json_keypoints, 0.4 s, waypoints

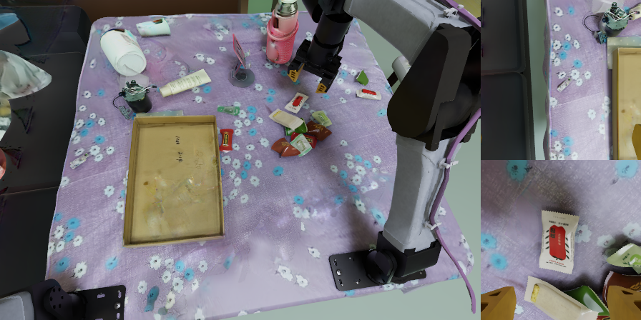R 446 -243 88, 3 0 -100, -62 -79 -1, 55. L 275 347 319, 49 -1 -87, -2 -100 0, 93. Camera 29 12 559, 41 -10 -90, -13 -99 5
{"right": {"points": [442.7, -242.2, 207.5, 469.0, -213.4, 88.0, 422.9, -272.1, 87.0]}, "left": {"points": [215.7, 349.1, 423.2, 273.6, 290.9, 319.0, 276.1, 403.9, 318.6]}}

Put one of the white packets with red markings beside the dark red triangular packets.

{"right": {"points": [450.0, -237.4, 128.5, 473.8, -211.4, 8.0, 422.8, -265.1, 9.1]}}
